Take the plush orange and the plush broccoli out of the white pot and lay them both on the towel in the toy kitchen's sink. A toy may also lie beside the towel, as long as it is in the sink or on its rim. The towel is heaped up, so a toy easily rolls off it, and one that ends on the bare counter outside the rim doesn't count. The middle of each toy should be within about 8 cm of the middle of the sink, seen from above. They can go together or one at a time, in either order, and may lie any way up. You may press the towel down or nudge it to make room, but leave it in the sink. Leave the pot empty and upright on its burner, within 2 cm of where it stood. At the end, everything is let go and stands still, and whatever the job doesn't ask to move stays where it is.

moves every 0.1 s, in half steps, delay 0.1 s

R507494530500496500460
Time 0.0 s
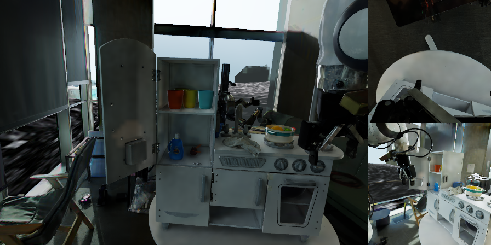C513 R585548358516598512402517488089e624496243

R514490557501494502460
R523484585501490502464
R522484573501492502474
R523480582500490500484
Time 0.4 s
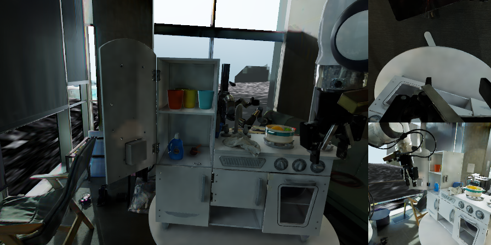C513 R586548364514598514402516486061e624494245

R523478589502490499493
R527474601502488499500
R524478579502490499500
R524480584502490499500
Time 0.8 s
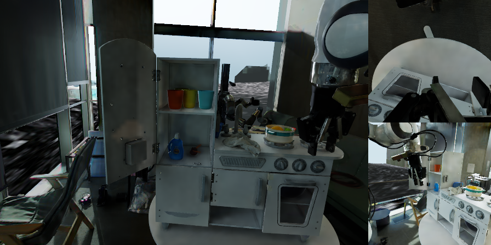C513 R588546375512598515403515482049e622489252

R526480590502490499500
R530476602502488499500
R533476610502488499500
R532478615502486499500
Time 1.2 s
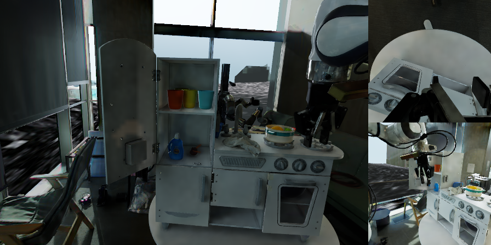C513 R591545385511598517403514478049e620485260

R532480615502486499500
R531482616502486499500
R532482615503486498500
R534482617503486498500
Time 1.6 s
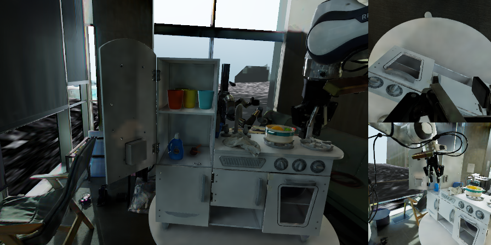C513 R594543400508598518405513473049e618482271

R527484587503490498500
R525484588502490499500
R526484593502490499500
R529482603503488500500
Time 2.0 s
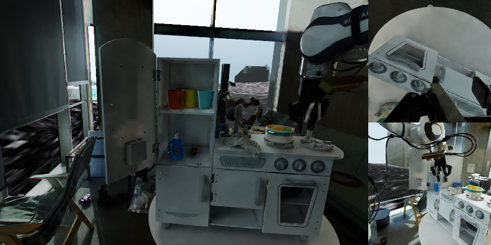C513 R598542412507598520406513469049e617480281

R523486582502490499500
R522490588503490500500
R519490593501488502500
R523488605502488503500
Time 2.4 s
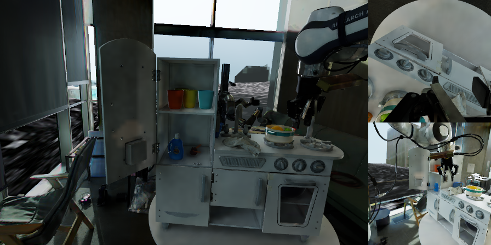C513 R601541423507597521407514465049e615479290

R526490613502486503500
R526492617502486503500
R526494620502486503500
R517494591502490503500
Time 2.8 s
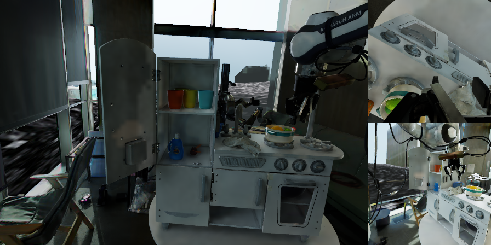C513 R605541436505597522409514460049e613480301

R517494591502490503500
R518494596502490503500
R521494606504488505500
R518494586502490503500
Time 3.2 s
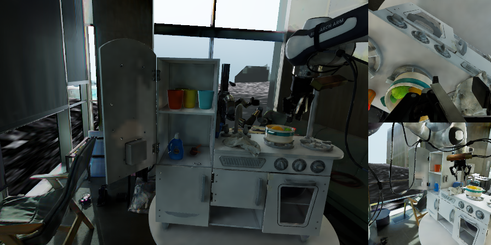C513 R607541447503597523411513456049e611482312

R521498589501492502500
R521500593501492502500
R522498598501492502500
R520498582
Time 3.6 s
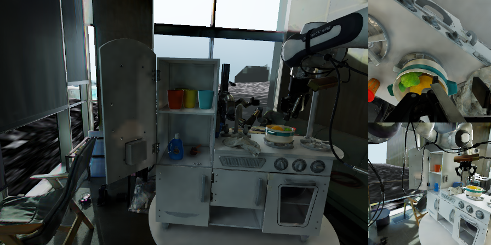C513 R610542459501597525412513454049e610485322

R519500573
R515498564
R511496556
R512496551
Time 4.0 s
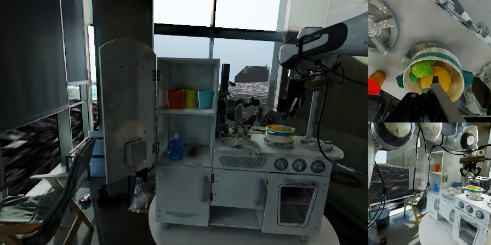C513 R612543467501597526413513453049e609489331

R510496545
R510496537
R508494531
R509494528
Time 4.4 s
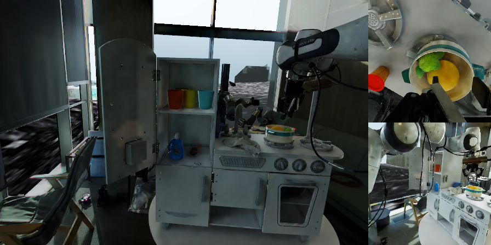C513 R613544474501597525413514453049e609493337

R507494527
R507494527
R505494521
R506494515
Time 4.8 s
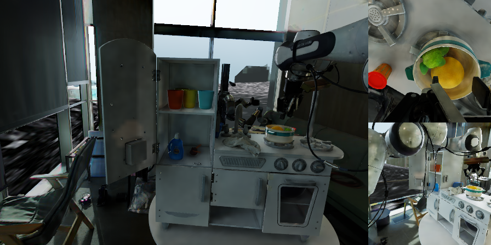C513 R614544476501597525413514453049e609495340

R504494509
R502494506
R504492505
R502492503
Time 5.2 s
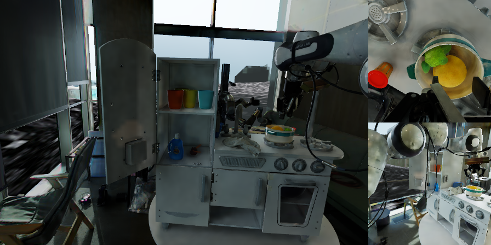C513 R614545477501597525413514453049e609497342

R504494505
R502498503
hold
hold
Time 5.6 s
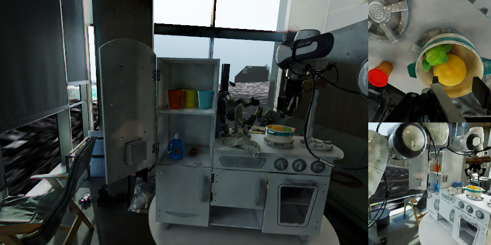C513 R614544478500597525413513452049e609497343

hold
hold
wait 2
R506506501499486496500
R511512502497470492500
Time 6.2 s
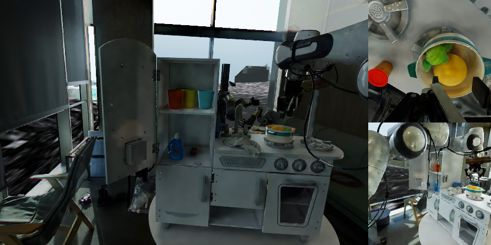C513 R614544478500597525414513451049e609498343

R515518504496458491500
R520522507495452489500
R517524510495450489500
R514524512493450490500
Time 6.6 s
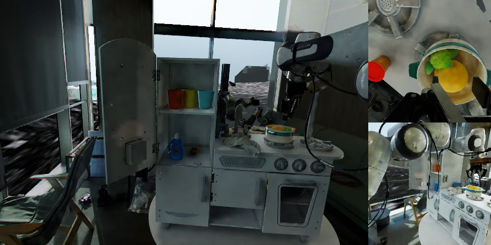C513 R617546478501597523424515437049e610499344

R509524513493448490500
R509524513496448491500
R508524514496448491500
R508524511495448489500
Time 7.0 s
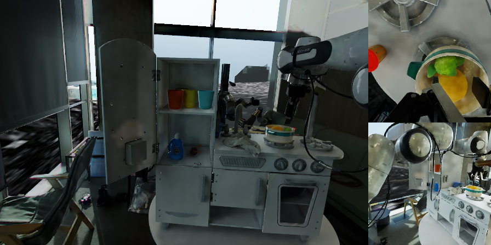C513 R619550479500598519444516419049e611501347

R507532512496456491500
R506538515497462490500
R507532512498476491500
R505530514500486493500
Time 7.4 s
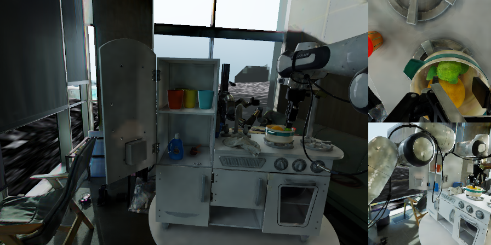C513 R620555480499599516466514407049e612504350

R503526515504494495500
R503524515504496495500
R505518514505498496500
R504518512505498496500
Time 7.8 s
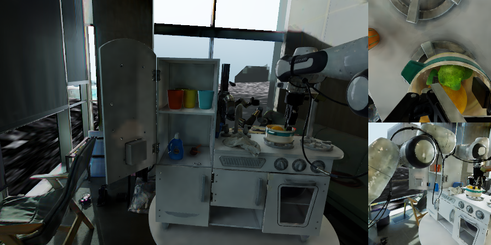C513 R620559480499599514470514406049e612505351

R504518512505498496500
R503520510505498496500
R502524509505500496500
R502522509
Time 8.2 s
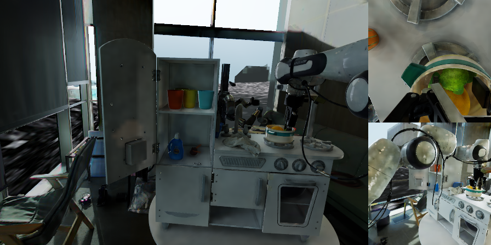C513 R620561481499599514471514405049e613506352

R500516507
R501510504
R501506504
R501504504
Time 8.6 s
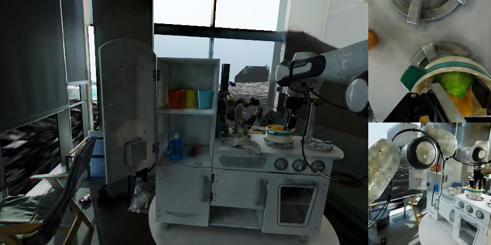C513 R620563482499599514471514405049e613507352

hold
hold
R500496493
R500494493
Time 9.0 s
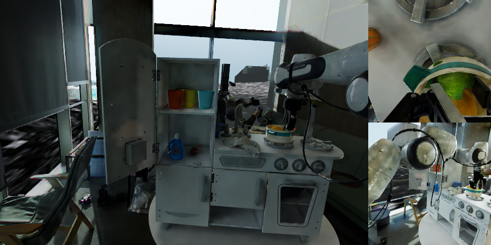C513 R621564483501599516472516405049e613506352

R500494493
R499496496
hold
hold
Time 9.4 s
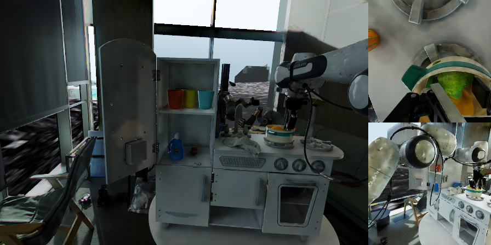C513 R620563482501599517471516406049e613505351

hold
hold
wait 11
R500500503500500500460
R500500503500500500460
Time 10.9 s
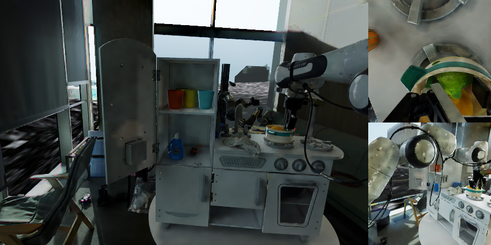C513 R620564482501599516471516406047e613505351

R500500503500500500460
R500500503500500500465
R500510500497500500475
R502510499497500500475
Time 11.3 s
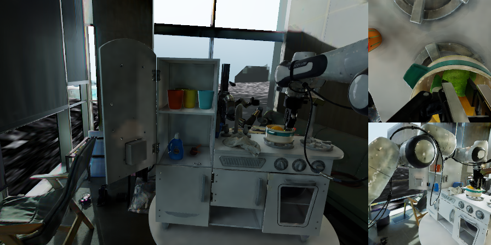C513 R620563482501599517471517406026e613505351

R502508499497500500475
R502508499
R502508499
R502508499
R502508499
R501482494
R500456490
R501424484500506503490
R500394480501512504490
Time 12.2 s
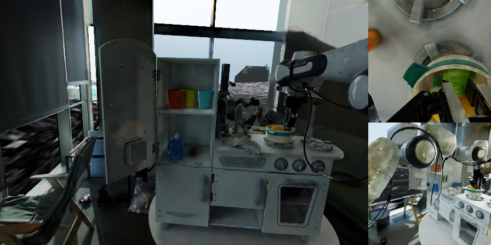C513 R620561482501599517471516406026e613505351

R484386485505526511490
R467388485506536515490
R438422496509542518490
R412452502508544521490
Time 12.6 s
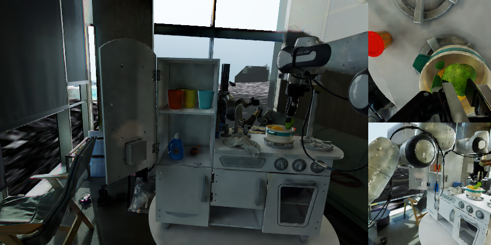C513 R620549482500598519461518410026e613505351

R424476501506532518490
R419488508506532518490
R419492515510536520490
R435494513507530517490
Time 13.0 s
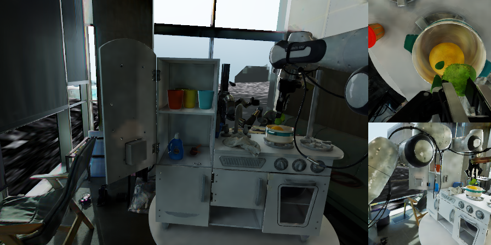C513 R608545483497597523441517421026e610504350

R428498513509532518490
R420500516510536520490
R435498513509528516490
R429502512509532516490
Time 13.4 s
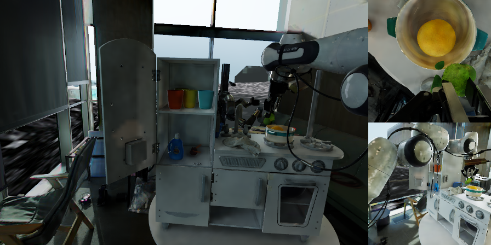C513 R597546486495596527427515433026e607505350

R423504514509536518490
R440500509508530514490
R434506511509532516490
R431508514510536517490
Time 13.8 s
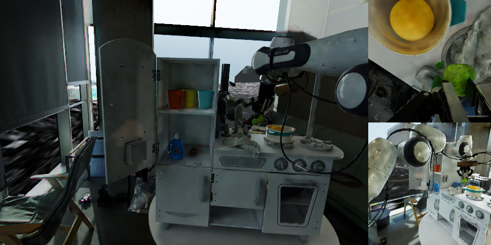C513 R587548489493595532417512446026e603505350

R448506511508530514490
R447510509507530512490
R453510510507530512490
R454508512508530511490
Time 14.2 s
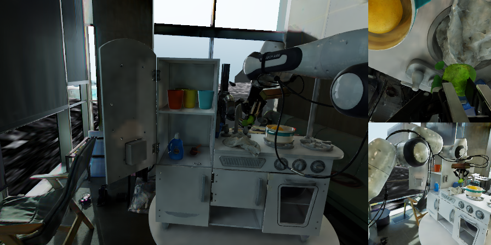C513 R577550491491593536409507459026e600505350

R469504508506522508490
R475502506506520505490
R482500506506518505490
R485500506505516504490
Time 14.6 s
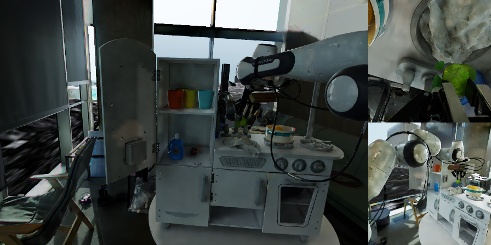C513 R570552493491592539405503470026e598506350

R486500505505514504490
R488498504504512502490
R491498504506512501490
R492496503506512501490
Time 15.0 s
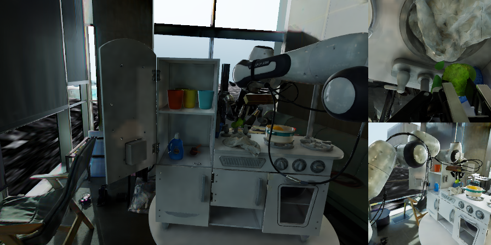C513 R567554494490591540403500476026e596506350

R492496503506512501490
R496496501503510500490
R500494500503506500490
R506492501
